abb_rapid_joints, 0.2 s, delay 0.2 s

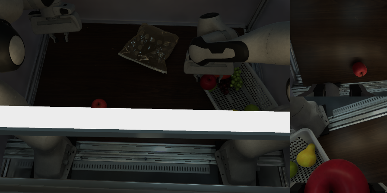R joints 31 -14 -4 -152 1 112 -96, 270 -255 204, -41 -17 -90, 16 95 -25, 69. L joints -28 -5 28 -130 -5 99 45, 401 376 273, -46 -12 -88, 4 -99 12, 27. Camera -298 19 1150, 45 -1 -89, 3 -100 2
T_ROB_R: MoveAbsJ [31.1,-14.0,-3.8,-152.2,1.5,112.1,-95.9], vmax, fine, tool0;
T_ROB_R: g_MoveTo 68.8;
T_ROB_L: MoveAbsJ [-28.2,-4.9,27.5,-130.2,-5.4,98.7,45.4], vmax, fine, tool0;
T_ROB_L: g_MoveTo 27.0;

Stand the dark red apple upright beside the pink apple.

T_ROB_R: MoveAbsJ [38.2,-1.4,3.4,-139.2,18.4,113.2,-75.8], vmax, fine, tool0;
T_ROB_R: g_MoveTo 64.6;
T_ROB_L: g_MoveTo 27.4;
